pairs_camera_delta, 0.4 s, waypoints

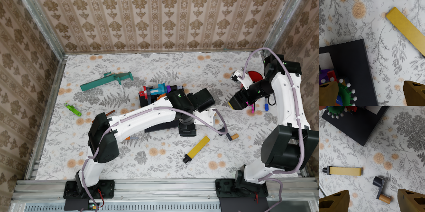R 291 -21 870, -49 31 82, 66 -48 58, 50. L 118 63 889, 22 26 94, -1 96 -26, 68. Camera 965, -2 -50 -87

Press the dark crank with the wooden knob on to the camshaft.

R: position x=-10 y=-32 z=-5 rotation rx=+9.9 ry=-13.2 rz=-4.2 grip=-1 | L: position x=+71 y=+23 z=+20 rotation rx=-2.1 ry=+4.1 rz=-15.4 grip=-9
